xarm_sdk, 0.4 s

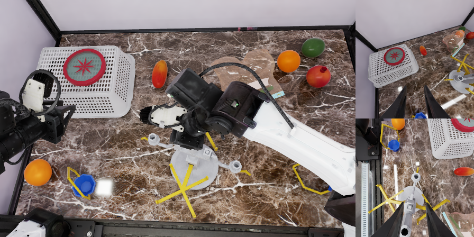R 234 57 221, 7 51 -85, 99 -12 1, 42. L 270 313 291, 76 -28 -59, -34 -94 0, 33. Camera -6 -5 850, 41 8 -91, 4 -100 -7
right.set_servo_cartesian([233.9, 57.3, 221.3, 179.0, -31.2, 83.8])
right.set_gripper_position(372)
left.set_servo_cartesian([269.9, 313.2, 291.4, 179.8, -53.7, -19.7])
left.set_gripper_position(294)

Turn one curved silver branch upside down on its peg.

right.set_servo_cartesian([229.4, 90.1, 211.6, 178.4, -33.9, 74.4])
right.set_gripper_position(378)
left.set_servo_cartesian([269.9, 313.2, 291.6, 179.8, -53.7, -19.7])
left.set_gripper_position(306)
